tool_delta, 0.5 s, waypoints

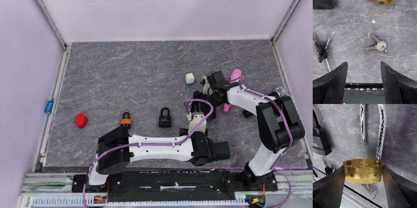R 142 941 436, -51 85 10, 86 52 -2, 57. L 104 879 293, -2 75 67, 100 3 -1, 50. Camera 979, -3 88 47, 100 3 0

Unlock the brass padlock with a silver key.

R502510514455501494484 L500500500500500500501
